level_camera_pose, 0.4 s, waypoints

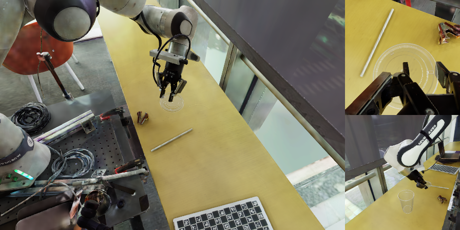R -26 660 580, -25 75 -61, -80 19 57, 44. Camera 756, 0 80 60, 100 0 0
R494665395475575439420519557044

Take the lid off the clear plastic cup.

R494677392459575448438518576004
